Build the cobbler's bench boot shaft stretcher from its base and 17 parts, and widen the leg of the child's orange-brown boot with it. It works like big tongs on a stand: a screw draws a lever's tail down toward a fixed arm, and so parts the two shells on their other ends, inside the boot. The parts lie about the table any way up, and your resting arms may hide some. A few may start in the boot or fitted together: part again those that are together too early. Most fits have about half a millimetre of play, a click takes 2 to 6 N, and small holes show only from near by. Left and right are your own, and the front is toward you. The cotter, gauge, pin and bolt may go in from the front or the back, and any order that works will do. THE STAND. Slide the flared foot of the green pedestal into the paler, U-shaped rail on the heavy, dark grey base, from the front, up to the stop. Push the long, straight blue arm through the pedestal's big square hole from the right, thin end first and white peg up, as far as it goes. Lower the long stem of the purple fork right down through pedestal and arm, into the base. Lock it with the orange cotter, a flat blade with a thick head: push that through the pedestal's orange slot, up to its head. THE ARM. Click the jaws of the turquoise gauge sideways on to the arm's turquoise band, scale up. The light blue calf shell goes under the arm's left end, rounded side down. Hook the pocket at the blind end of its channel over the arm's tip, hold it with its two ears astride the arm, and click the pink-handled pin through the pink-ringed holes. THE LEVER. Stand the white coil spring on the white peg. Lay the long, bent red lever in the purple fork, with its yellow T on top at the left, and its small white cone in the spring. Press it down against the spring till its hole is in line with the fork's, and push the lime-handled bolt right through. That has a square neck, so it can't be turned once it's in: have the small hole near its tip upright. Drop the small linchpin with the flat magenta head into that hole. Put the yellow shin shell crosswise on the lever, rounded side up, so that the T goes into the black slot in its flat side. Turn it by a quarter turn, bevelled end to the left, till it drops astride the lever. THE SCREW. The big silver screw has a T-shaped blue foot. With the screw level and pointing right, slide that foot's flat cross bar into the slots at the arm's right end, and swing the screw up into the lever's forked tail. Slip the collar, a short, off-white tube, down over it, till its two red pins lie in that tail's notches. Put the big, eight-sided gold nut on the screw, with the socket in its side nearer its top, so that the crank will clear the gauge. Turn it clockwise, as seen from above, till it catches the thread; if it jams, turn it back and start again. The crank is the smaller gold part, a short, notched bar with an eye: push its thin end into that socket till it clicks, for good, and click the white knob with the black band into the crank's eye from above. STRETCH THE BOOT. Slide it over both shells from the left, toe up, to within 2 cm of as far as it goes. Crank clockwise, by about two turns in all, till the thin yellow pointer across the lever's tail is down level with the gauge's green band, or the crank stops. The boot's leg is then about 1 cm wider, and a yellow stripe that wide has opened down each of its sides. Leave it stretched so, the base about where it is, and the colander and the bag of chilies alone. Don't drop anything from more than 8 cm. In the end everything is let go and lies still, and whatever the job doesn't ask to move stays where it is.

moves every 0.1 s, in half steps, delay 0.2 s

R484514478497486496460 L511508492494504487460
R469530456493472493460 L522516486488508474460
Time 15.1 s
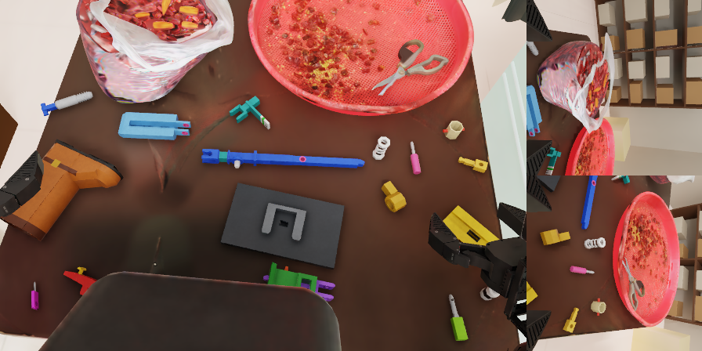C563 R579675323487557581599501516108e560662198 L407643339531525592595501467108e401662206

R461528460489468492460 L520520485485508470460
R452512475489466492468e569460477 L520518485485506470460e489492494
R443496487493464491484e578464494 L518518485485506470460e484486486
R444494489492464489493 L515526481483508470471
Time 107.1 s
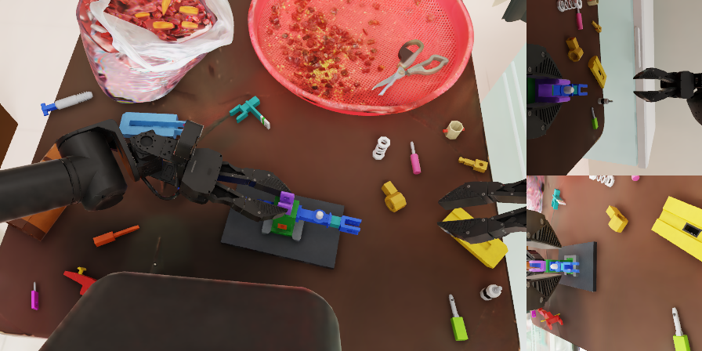C563 R568667315432571516478500402032e618592226 L508682327594526478477500403028e389633295

L498506498
L498506498
L498506498
L498506498
L498506498
L498506498
L498504498500500502516
L498502500500500502516
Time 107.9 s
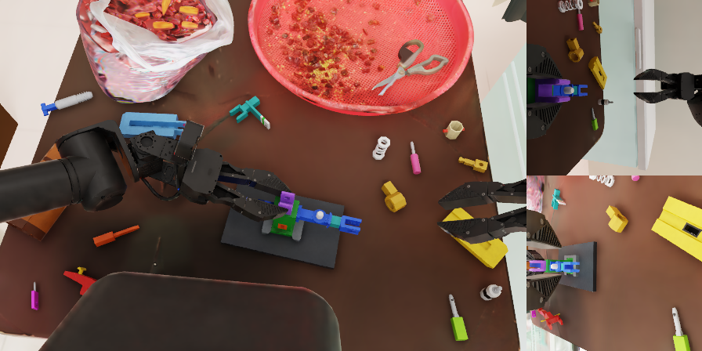C563 R568667315432571516478500402032e618592226 L508682327594526478478500403028e389633295

L470496505500500502513
L441486509500500502505
L430478517
L461482510
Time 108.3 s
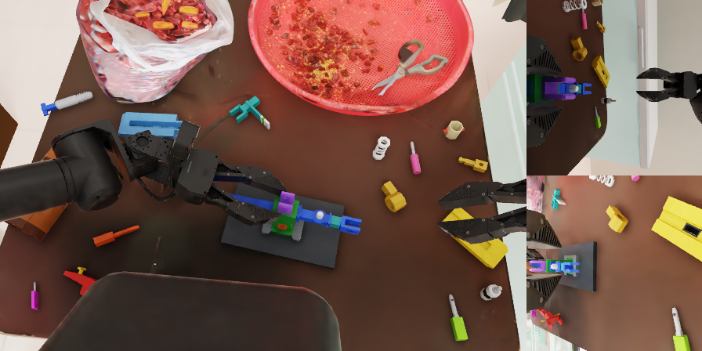C563 R568667315432571516478500402032e618592226 L506683326594527478477499403041e388632295

L460486502499496506500
L443482497498492514500
L431480499501490516500
L436482490499490520500e440462451
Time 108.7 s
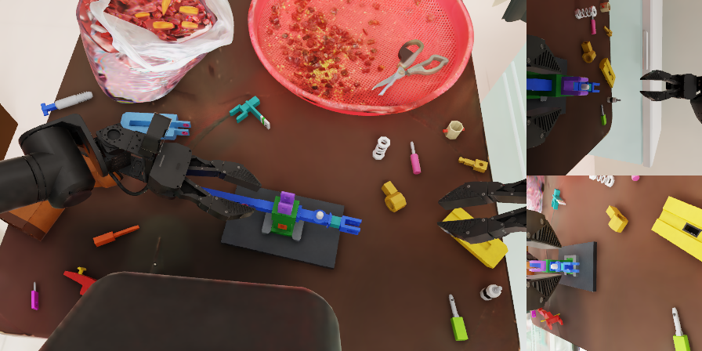C563 R568667315432571516478500402032e618592226 L493681328593532480480497402042e379627290

L433492486498486527500e441460445
L456486491501490516500
L458490490499492518500
L442498491498488529500
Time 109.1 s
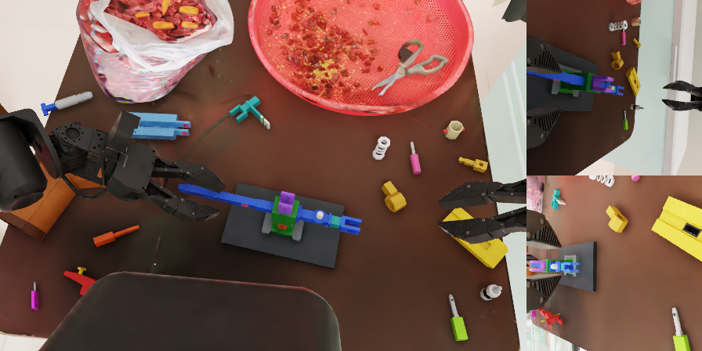C563 R568667315432571516478500402032e618592226 L478680327587547488490493401042e367618281

L461492496501492518500
L467492493501492516500
L446500490498486527500
L436498492499484531500
